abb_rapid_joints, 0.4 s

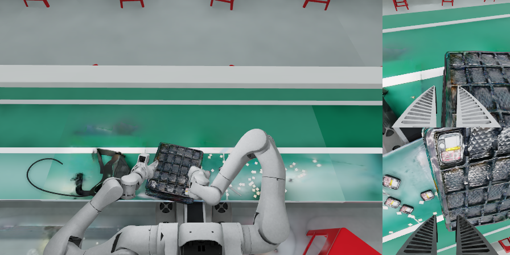R joints 23 -10 -128 -150 -31 -79 78, 386 -18 152, 56 -4 -82, 33 93 18, 39. L joints 118 66 -26 -147 -105 50 49, 438 238 147, 66 -14 -74, -22 -98 -1, 39. Camera -94 34 1341, 54 -1 -84, -1 -100 1
T_ROB_R: MoveAbsJ [22.6,-10.1,-128.4,-149.7,-30.8,-78.6,78.2], vmax, fine, tool0;
T_ROB_R: g_MoveTo 39.0;
T_ROB_L: MoveAbsJ [117.6,65.7,-25.9,-146.7,-104.7,49.9,48.8], vmax, fine, tool0;
T_ROB_L: g_MoveTo 39.4;

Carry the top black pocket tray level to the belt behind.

T_ROB_R: MoveAbsJ [26.2,0.3,-128.2,-145.8,-20.1,-76.8,75.0], vmax, fine, tool0;
T_ROB_R: g_MoveTo 40.2;
T_ROB_L: MoveAbsJ [118.5,66.6,-26.2,-146.6,-104.7,48.8,48.4], vmax, fine, tool0;
T_ROB_L: g_MoveTo 40.0;
